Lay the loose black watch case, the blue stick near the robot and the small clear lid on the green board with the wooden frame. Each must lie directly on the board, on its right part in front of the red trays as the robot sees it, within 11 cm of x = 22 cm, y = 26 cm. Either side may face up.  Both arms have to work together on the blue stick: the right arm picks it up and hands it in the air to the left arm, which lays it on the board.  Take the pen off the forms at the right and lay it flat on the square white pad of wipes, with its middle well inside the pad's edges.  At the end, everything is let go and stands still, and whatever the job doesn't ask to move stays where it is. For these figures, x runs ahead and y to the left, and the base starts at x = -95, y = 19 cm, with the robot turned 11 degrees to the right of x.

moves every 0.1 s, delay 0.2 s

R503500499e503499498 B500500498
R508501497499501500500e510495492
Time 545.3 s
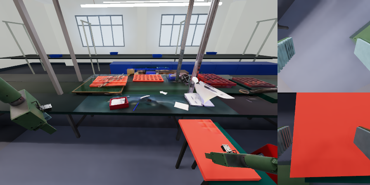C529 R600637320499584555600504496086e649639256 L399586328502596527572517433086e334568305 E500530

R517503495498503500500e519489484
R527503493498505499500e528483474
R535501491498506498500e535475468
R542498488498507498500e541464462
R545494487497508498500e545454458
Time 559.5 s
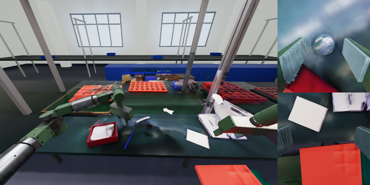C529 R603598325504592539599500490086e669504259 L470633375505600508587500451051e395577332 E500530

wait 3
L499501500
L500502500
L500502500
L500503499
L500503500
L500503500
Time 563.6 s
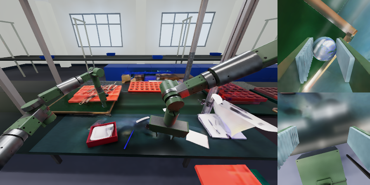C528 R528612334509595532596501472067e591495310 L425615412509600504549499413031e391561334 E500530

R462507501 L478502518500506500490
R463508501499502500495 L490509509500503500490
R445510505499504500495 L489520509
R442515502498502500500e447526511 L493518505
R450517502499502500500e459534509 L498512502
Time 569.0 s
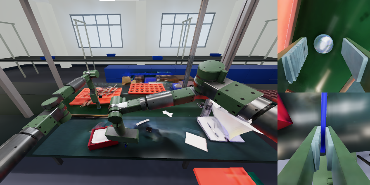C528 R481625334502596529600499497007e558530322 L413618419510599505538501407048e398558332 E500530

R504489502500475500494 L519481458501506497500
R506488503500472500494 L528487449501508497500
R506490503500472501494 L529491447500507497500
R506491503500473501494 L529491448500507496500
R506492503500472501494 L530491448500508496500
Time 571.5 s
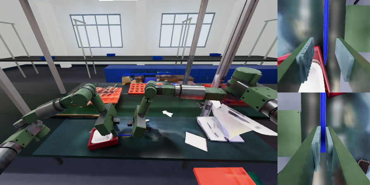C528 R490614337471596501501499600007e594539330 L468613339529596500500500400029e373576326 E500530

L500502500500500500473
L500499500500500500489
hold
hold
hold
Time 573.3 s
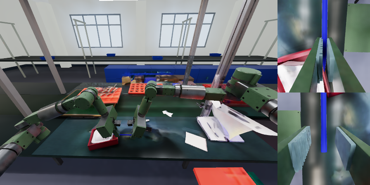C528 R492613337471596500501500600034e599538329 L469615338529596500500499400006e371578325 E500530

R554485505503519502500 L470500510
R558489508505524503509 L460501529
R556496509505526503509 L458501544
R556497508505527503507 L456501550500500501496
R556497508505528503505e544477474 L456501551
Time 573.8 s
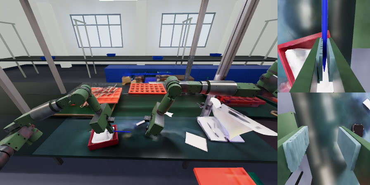C528 R518607339470594516535496594043e621530322 L454615350529596500499500400006e364577322 E500530

R557497508505528502507e540477472 L456500551
R557496508505527502505 L456500550
R556496508505527503506 L456500550499500501496
R557497508505528503505 L456500551
R557497507505528502507 L458499551
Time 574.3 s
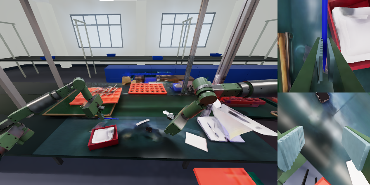C528 R547606342479590538578492562055e643521309 L431616378528596499498500400006e360573321 E500530

R556496507505527502505 L458500550500500501496
R556496507505527502506 L460502547
R557497507505528502505 L463505544
R556497506505528503507e520495477 L479515526
R555497506504527503505e518496477 L494524511
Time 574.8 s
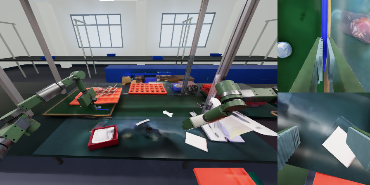C528 R577605346499586551599493514066e657519296 L409617404527596499497499400006e367567325 E500530

R557497506504527502506 L498523503
R557497506505528502505 L499516500
R549498505504525502506 L499508500
R543498504503522502500
R525499502502512501500
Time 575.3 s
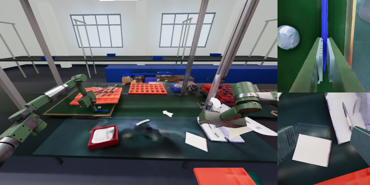C528 R606604348522582553593499463079e665519286 L407626407527596499498499400006e372568327 E500530

R506499501
hold
hold
hold
R505507502499494499489 L500500500500501500520
R509514504499487498489 L500500500500501500520
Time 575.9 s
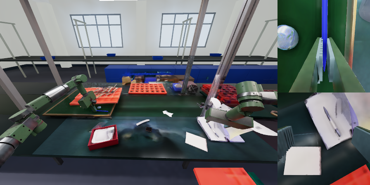C528 R613603349528581551588500453080e669522281 L407626407527596499498499400005e372568327 E500530

R517524506498481496475 L502486499500500500510
R522531508497476495478 L504472499
R525534508498479496478 L525475493501501502505
R526535508498483497484 L545483486501502502505
R521530506499490499492 L555494482500503502508
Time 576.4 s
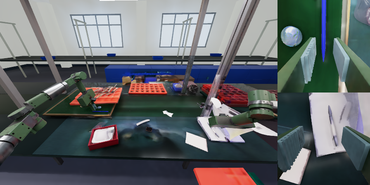C528 R622616353514581556599491488042e677528271 L411618406526597500498500400028e373566328 E500530

R517524505500497500500 L557502481500502503506
R509513503 L559504480500503503507
R503503500 L558504481500503503506
L559504481500503503508
L558504481501503502506
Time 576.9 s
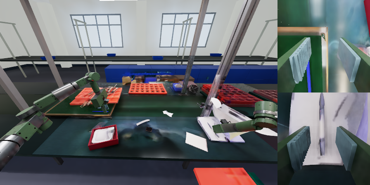C528 R629626355510582557599490498035e681534264 L441618395521598498495500400041e381567330 E500530

L559505480501503502507
L558505481500503503506
L559504481500503503508
L560503480500503503506
L559504480500503503507
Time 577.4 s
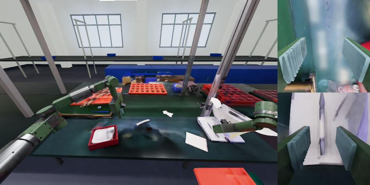C528 R629626355510582557599490498035e681534264 L472621384516599498490500401056e400567332 E500530

L559504481501503502506
L559504481501502502508
L558504481500502503506
L551509483500502502505
L544514484500502501500
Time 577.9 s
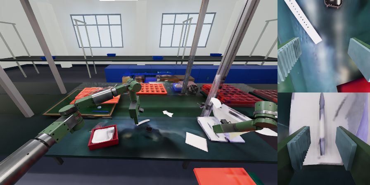C528 R629626355510582557599490498035e681534264 L503623375511599498487500401069e424566331 E500530

L532518488
L523520492
L510511497
L503503498
hold
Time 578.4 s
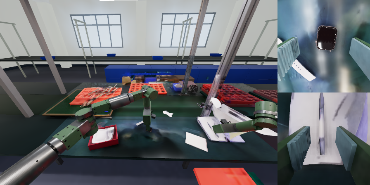C528 R629626355510582557599490498035e681534264 L518631369510599498486500401072e440567326 E500530

hold
R500506505499499500485 L499506500500505501486
R499513511499498500485 L498512499500509501486
R500514507500499500494 L498513499500506500490
R501513502 L499513499500504500493
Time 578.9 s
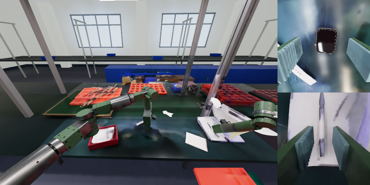C528 R629628357509582556599490499022e681534265 L517633369509600498479500402060e441568326 E500530

R500507500 L500512500
R500502499 L500511500
L500506500e497498501
Le497496502
hold
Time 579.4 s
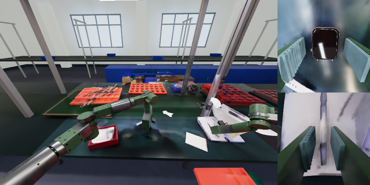C528 R629631358509582556599490499021e680535268 L517640369509600497475499403055e441571325 E500530

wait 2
R500501500
R500502500
hold
R500501500
R500502500
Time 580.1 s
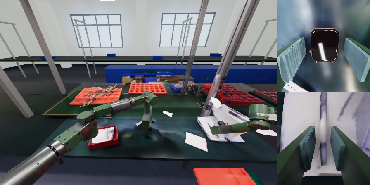C528 R629632357509582556599490499021e680536268 L517639369509600497475499403054e441570325 E500530

hold
R500502500
Le497494502
Le497493502
R500502500
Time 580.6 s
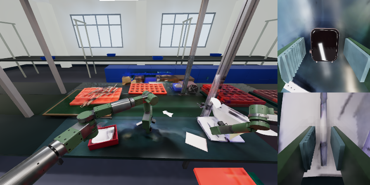C528 R629632357509582556599490499021e680536268 L517640369509600497475499403054e441570325 E500530

R500503500
hold
hold
hold
hold
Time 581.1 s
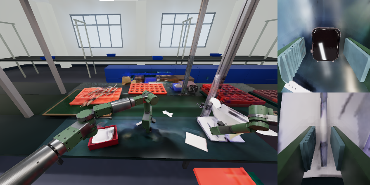C528 R629633358509582557599490499021e680536268 L517639369509600497475500403054e441569326 E500530

hold
R500500500500500500480 L500500500500500500460
R500500500500500500480 L500500500500500500460
R500500500500500500493 L500500500500500500462
R500500500500500500493 L500500500500500500467
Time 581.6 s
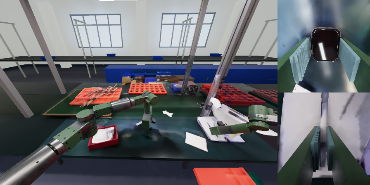C528 R629633358508582557600490500008e680536269 L517639369509600497475500403035e441568326 E500530

R500500500500500500494 L500500500500500500467
L500500500500500500467
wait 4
R495490500 L499485501
R490480500 L498470501
R478481498500498500494 L486458508500495500490
R469486496500497501494 L474452515500491500490
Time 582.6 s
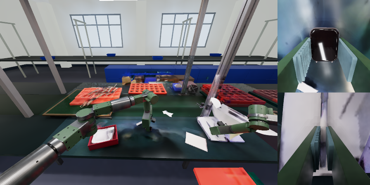C528 R627631357509583556600490499008e680535269 L517634369509600498475500403034e438566327 E500530

R457493480500488503494 L460466524501487500490
R449496466499480505494 L449483530501483500490
R453501460499478506494 L444493531500483500490
R459506460499478506494 L444497531500483500490
R475517474499486504494 L444498531500482500490
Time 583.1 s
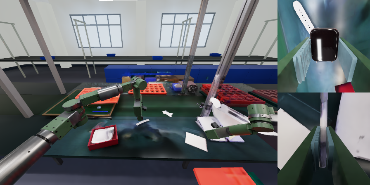C528 R604627345489583555597496525008e679534270 L496620381509600500500500400034e424558331 E500530

R489525489500495502494 L444498531500482499490
R496522495 L444498531500482499490
R499516498 L444499531500482500490
R500507500 L445499530500483500490
L445498530500483500490
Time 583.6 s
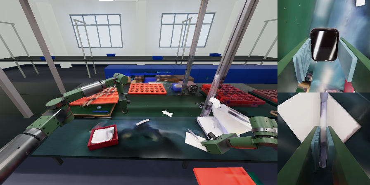C528 R597636338479582553593500538008e680537268 L466619398509600503533500405034e407558333 E500530

L446498530500482500490
L444498531500482500490
L450501527500484500490
L455504524500486500490
L470513517500492500490
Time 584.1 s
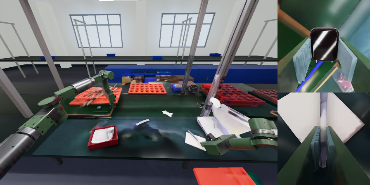C528 R597637338479582553593500538008e680538269 L437618414508600506562500421034e402557333 E500530

L484521510500496500490
L494519504
L500513500e498507500
L500507500e495503500
hold
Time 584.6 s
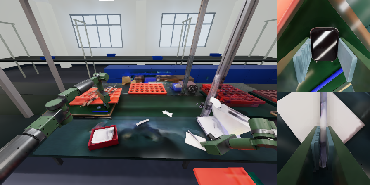C528 R597637338479582553593500538008e680538269 L428626420508599507568500426034e407559333 E500530

hold
hold
hold
hold
R500500500500500500520 L500499500500500500516e495500500
R500500500500500500520 L500499500500500500516e495500500
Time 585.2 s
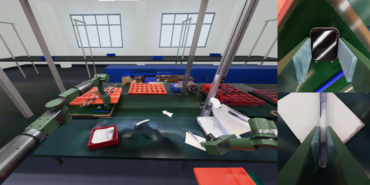C528 R597637338479582553593500538007e680538269 L429627419508600506568500426034e407559333 E500530

R500500500500500500510 L499499500500500500511
hold
hold
hold
R501483499 L500488499
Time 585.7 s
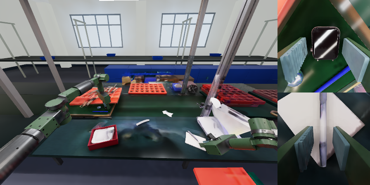C528 R597637338479582553593500538027e681538265 L428627419508600506568500427050e404558333 E500530

R503467499 L499476499
R522457495 L489464490
R540455487 L480459480
R541466487 L465466471
R535477490 L462476465
R520489494 L466485470
